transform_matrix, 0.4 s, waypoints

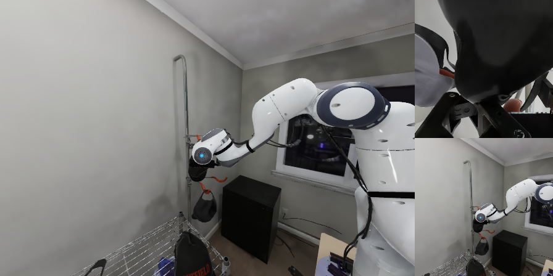R 755 13 447, 76 -64 -10, 65 75 8, 65. Camera 139 564 633, 70 -70 -16, -71 -71 0
matrix: -0.029 0.653 0.757 0.755 0.127 0.754 -0.645 0.013 -0.992 0.077 -0.104 0.447; gripper: 0.065

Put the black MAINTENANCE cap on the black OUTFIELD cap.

matrix: -0.032 0.548 0.836 0.754 0.093 0.834 -0.544 0.011 -0.995 0.061 -0.078 0.456; gripper: 0.048
